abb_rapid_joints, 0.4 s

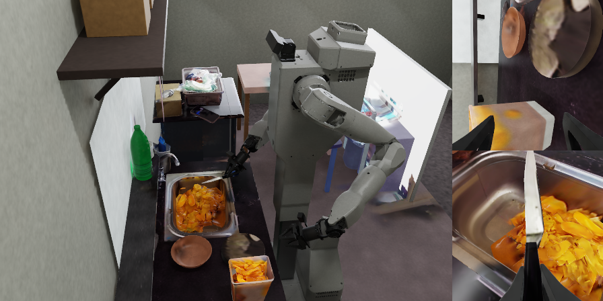R joints 19 -45 39 119 -27 -18 -16, 338 -82 113, 68 45 -57, 55 -83 1, 14. L joints -59 -1 40 -117 -61 -45 8, 151 456 168, 87 -17 -46, -48 -10 -87, 63. Camera 509 1586 1419, -8 -82 -56, -100 10 0
T_ROB_R: MoveAbsJ [19.5,-44.6,39.1,118.7,-27.3,-18.3,-16.5], vmax, fine, tool0;
T_ROB_R: g_MoveTo 14.0;
T_ROB_L: MoveAbsJ [-58.8,-0.6,40.0,-116.5,-61.1,-45.0,7.8], vmax, fine, tool0;
T_ROB_L: g_MoveTo 63.2;

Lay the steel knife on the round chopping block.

T_ROB_R: MoveAbsJ [14.1,-43.1,43.6,117.2,-22.4,-19.2,-11.0], vmax, fine, tool0;
T_ROB_R: g_MoveTo 0.0;
T_ROB_L: g_MoveTo 62.7;
